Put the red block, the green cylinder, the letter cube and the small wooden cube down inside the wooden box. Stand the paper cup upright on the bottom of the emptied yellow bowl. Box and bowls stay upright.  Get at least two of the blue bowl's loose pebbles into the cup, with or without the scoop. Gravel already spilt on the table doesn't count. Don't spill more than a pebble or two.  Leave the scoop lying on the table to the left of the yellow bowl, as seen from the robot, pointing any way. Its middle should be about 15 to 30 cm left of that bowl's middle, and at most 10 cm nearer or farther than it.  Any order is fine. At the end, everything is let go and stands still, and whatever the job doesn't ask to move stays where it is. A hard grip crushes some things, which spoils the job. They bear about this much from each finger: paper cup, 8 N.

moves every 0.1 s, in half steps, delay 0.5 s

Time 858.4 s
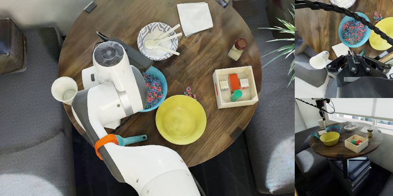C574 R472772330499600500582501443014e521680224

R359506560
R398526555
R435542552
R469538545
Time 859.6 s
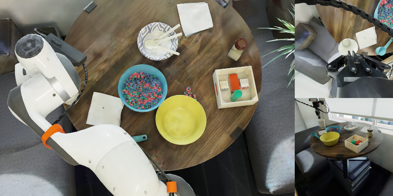C574 R430777335499600497583499444013e503700241

R497494507
R500492504
R502494501
R503498499
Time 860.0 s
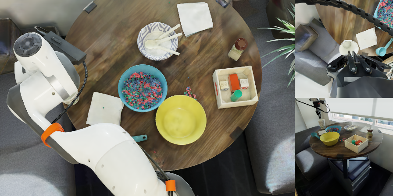C574 R430777337500600499582499443013e502701242

R502500496
R502502496
R502502496
R503502497
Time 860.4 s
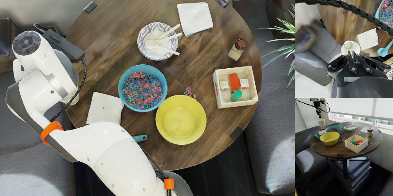C574 R429777339500600500582500442013e501703243

R503502497
R503502497
R503502497
R502502496
R502502496
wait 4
R500496500
R504510502
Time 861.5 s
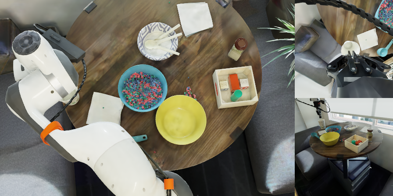C574 R430777338500600500582500442013e501703243

R505524502
R505522504
R503516503
R500508504
R498502504501498503494
R498500504
R498500504
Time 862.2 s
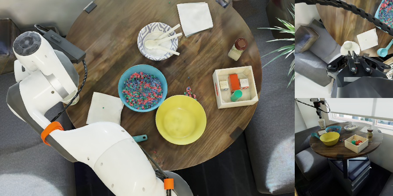C574 R430779338501600499582499442013e501703243

R498522504
R499542502
R502558501
R502564501
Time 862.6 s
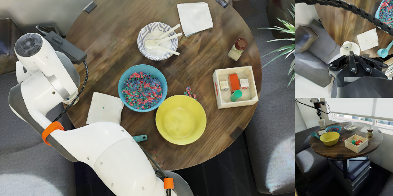C574 R431780338501600499582499442001e501703243

R501548503
R498530504
R498514505500500500523
R495506506500500500523
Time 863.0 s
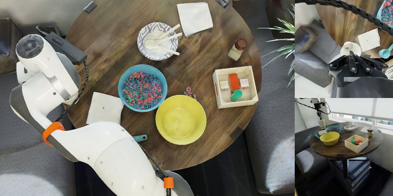C574 R430783339500600500582500442001e502703243

R495504506500500500520
R495504506500500500511
R499480502
R502456496
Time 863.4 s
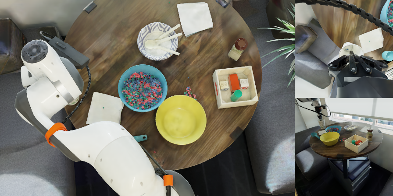C574 R431789338500600499582500443003e502703244

R495418491
R489386480
R482390468
R472408459
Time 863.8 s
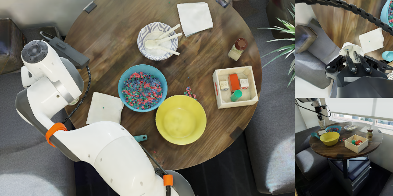C574 R431789338500600499582499443024e502703243

R477444463
R485474469
R496492479
R502496486495504498500
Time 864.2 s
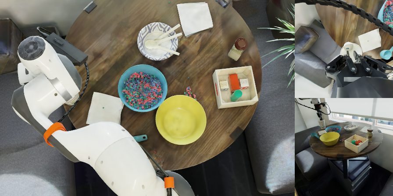C574 R430781339499600501582501443024e502702243

R502496486496504498500
R502496486496504498500
R500494489
R500494489
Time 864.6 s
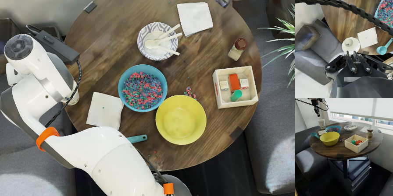C574 R427772335499600502583501444024e501700240

R497494492
R496492494
R497494497
R499496497
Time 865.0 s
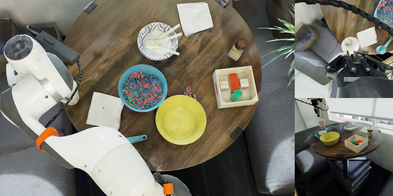C574 R427772335500600501582500443024e501700240

hold
hold
hold
hold
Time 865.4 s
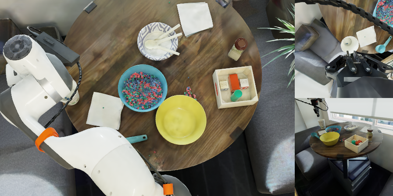C574 R427772334500600500582500443024e501700240

R508502493514492498540
R513500482529482493540
R523500469547472488540
R535498452560462483540
R543500438566458479540
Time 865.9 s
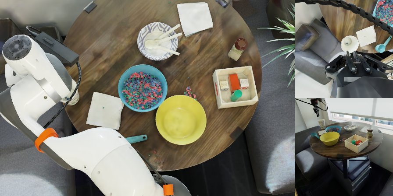C574 R427771334500600500582500443024e501698239

R549504430571458479534
R552514429570458481525
R550522428569458483516
R542534431566456484506
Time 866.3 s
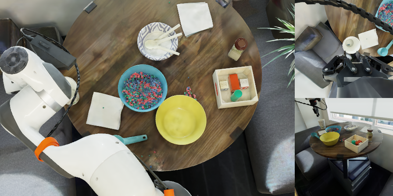C574 R425771334501599517587507451054e504692233

R534538434561458486500
R521534444543466491500
R510540448543464491500
R504538458543464491500
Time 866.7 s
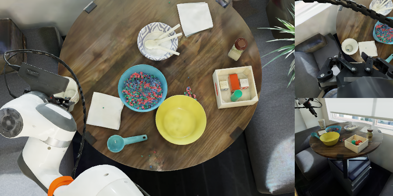C574 R429772328505585552596511473089e508681219

R497532463538468493500
R496544470536468492500
R495548482540468489500
R487556514530476492500
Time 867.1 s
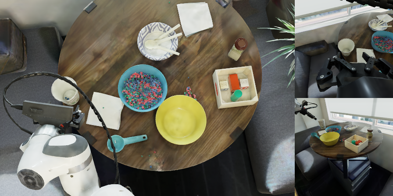C574 R434777323501567574599507491088e511676212

R483568538515484496500
R478564549503490497500
R474554554500492500500
R473540541498492499500
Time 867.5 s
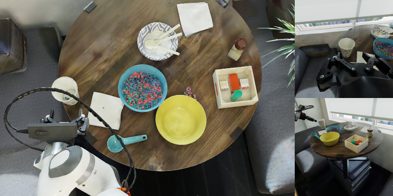C574 R434781321492548587600503508088e510677212

R475530522498492499500
R479524508497492501500
R481520498497492501500
R484518497498492499500
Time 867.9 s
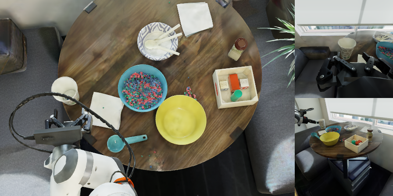C574 R435787327490542590599500511088e507679216

R485518495496492498500
R487518494496494500500
R489516495496496500500
R491510496
